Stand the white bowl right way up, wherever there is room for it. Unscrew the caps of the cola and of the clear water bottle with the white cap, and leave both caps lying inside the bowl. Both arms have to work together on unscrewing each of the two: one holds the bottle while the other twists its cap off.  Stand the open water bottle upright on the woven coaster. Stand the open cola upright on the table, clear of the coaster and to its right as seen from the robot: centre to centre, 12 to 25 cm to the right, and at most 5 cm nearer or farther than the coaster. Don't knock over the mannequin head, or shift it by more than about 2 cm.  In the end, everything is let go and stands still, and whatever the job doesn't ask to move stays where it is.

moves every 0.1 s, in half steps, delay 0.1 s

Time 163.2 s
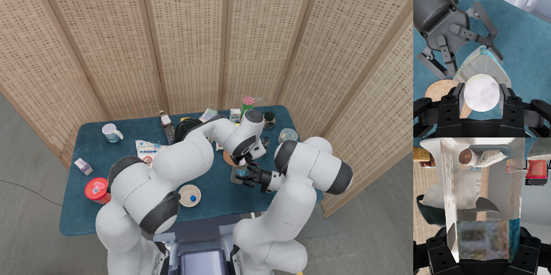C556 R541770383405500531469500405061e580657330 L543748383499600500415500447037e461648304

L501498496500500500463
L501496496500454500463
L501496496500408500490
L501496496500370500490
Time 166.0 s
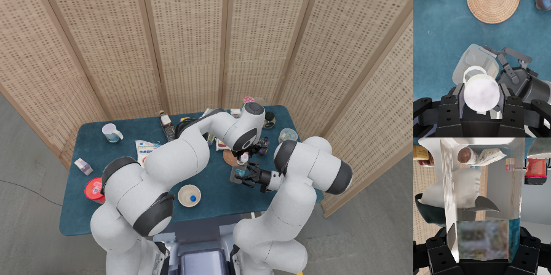C556 R541769383405500530470500405061e580657330 L545737382504600499598497518037e458647302

R504504499 L487490505502496509490
R504504499 L490490506503496507490
L495494505503498505490
L497498503
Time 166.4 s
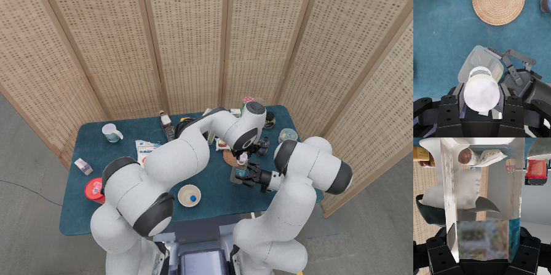C556 R541770383405500531469500405061e580657330 L543736383501600500598499520037e458647302

hold
hold
hold
hold
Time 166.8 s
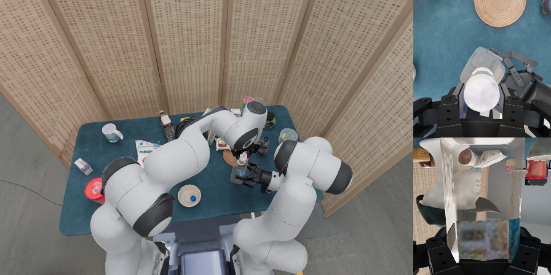C556 R541770383405500531469500405061e580657330 L543736383500600500598500521037e458647302

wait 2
R501500523502512500490 L489508496500510500490
R505500544502522500490 L473512490500522500490
R509500573500536500490 L455520482500536500490
R507500592500546500490 L440524475498548498490
R501498570500536500490 L450518475497540495490
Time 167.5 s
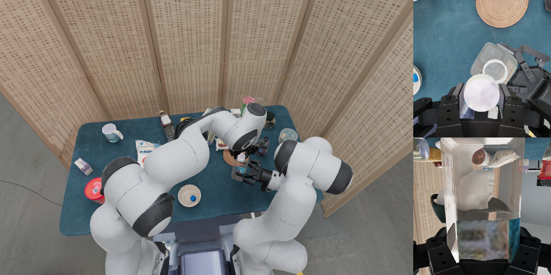C556 R543770388407500538462500407061e580657330 L541737383497600501599503514037e457646302

R501498572500538500490 L447516472498542491490
R503496579500544500490 L443518469498548489490
R502496564498536500490 L455514472500540490490
R501494570498538500490 L451518469498542489490
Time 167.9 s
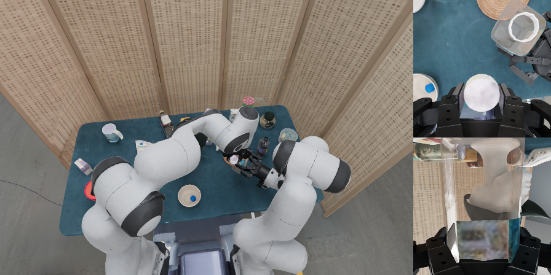C556 R545771400417500556444500417061e579657331 L533740381495600500600505494037e451645302

R501494578498542500490 L448520468498546489490
R501492564500534500490 L459516473500540490490
R497492569500536500490 L451518471500542490490
R502492576498540500490 L447520470500548490490
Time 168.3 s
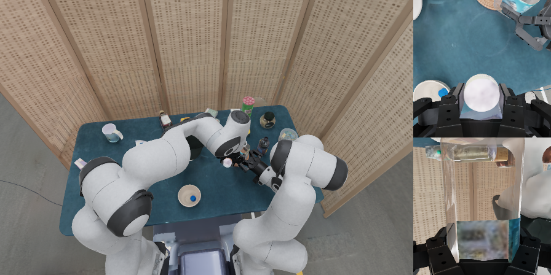C556 R546771412431499572428500431061e577657332 L525743378495600500596505473037e444643301

R501494562498534498490 L456516474500540490490
R499508559498532498490 L451518471498542489490
R501522560498532498490 L445518470498548489490
R503536552498528500490 L438522466498556489490
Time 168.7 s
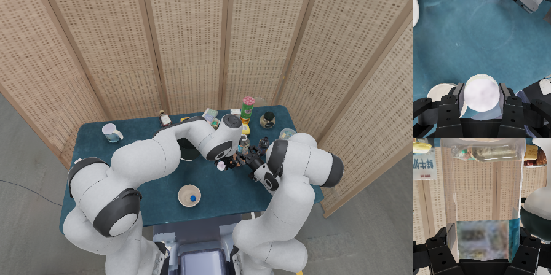C556 R548771421445499583417500445061e574658333 L518746375495600500589505455037e436642301

R499550541498520500490 L434524465499558487490
R495554532498512500490 L432526463499560487490
R496554528500508500490 L431526460499560487490
R497544524 L431526460499560487490e401508474
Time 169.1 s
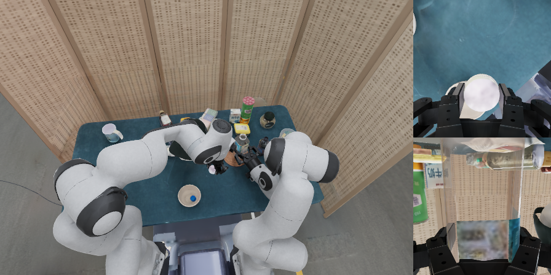C556 R548777425453501588412500453061e574661337 L508750372494600500574504433037e427642300

R495534522 L433524459499562485490e402512473
R494524519 L435524459499562485490
R496516520 L437522460501562488490
R496508518 L438522458501560488490
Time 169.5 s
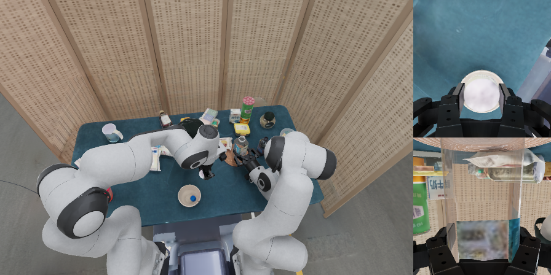C556 R548784425453502588412500453061e576665342 L497755368494600499552502414037e417643298

R497500516 L439522460501560486490
R497498514 L439526460501560486490
R497498514 L439530460499560485490
R497498512502504502524 L445546461499556485490
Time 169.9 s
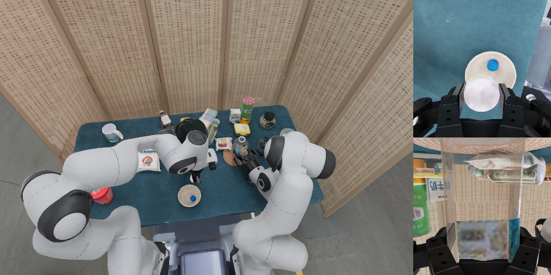C556 R548784426453501588411500453061e576667343 L487759364494600499525501403037e407645296

R497498512502504502524 L452562465501552486490
R496498509502502502524 L464566468501544486490
R495504503500500500518 L477578473501532488490
R497512497496500499510 L488586479501524488490e533488509
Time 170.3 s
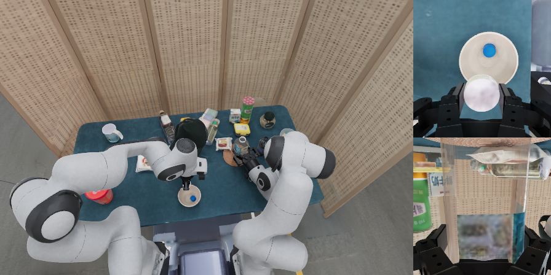C556 R548782428455499589411501455079e576667343 L478767361496600499503499400037e401648294

R500514492 L493594484502520490490
R502514492 L496576491503514495490
R506512483 L497582497502510498490
R509510475 L502586500503508497490
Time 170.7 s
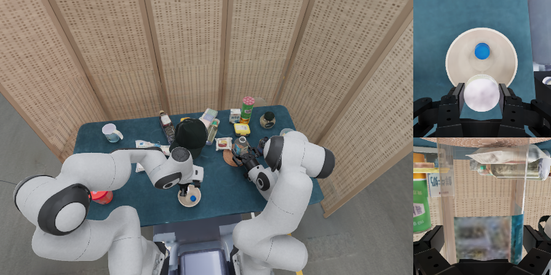C556 R548783428455499589411500455085e576667343 L476779358499600499495499400037e406646297

R512508474 L504578501503506497490
R521506460 L504572499
R528504447 L504566499
R535500432e512488484 L506558501
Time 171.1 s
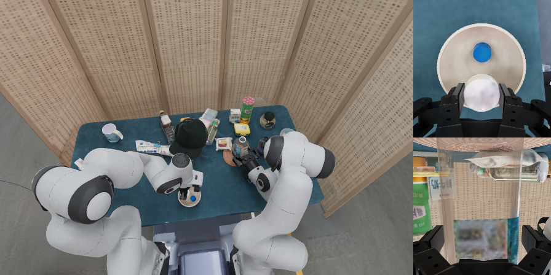C556 R549784426455500589411500455085e576667343 L476789358499600499493499400037e419644303

R540498421e516486481 L504554501
R541492415497498497500 L502548502
R538486412495498497500 L500542502
R528476426489498494500 L497534503
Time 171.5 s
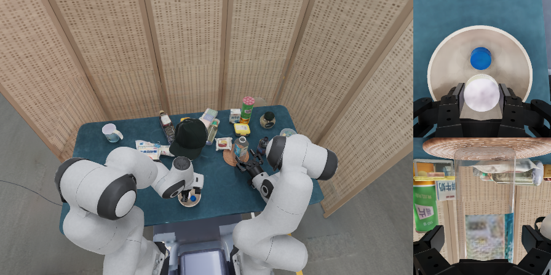C556 R553786419456501590410500456085e578667343 L477795358500600498493498400037e431643306

R521468441484496490500 L495528505506502499490
R511466457480496488500 L492520507506504501490
R505466466474496488500 L490512506506504501490
R502466470472496488500 L492506507506502501490
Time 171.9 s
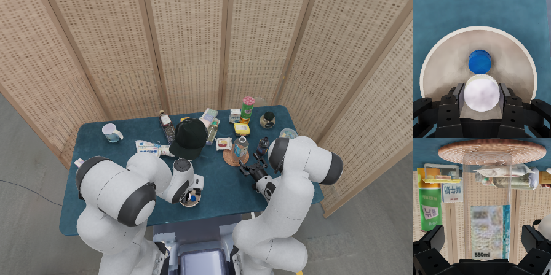C556 R558785412457509590410501456085e577661336 L477800358500600497493497400037e445644304

R498468471472496490500 L499502506505502497490
R498468473472498490500 L501500506505502497514
R498472471472498490500 L501498504505500497512
R500474471470500489500 L502498502505500497512
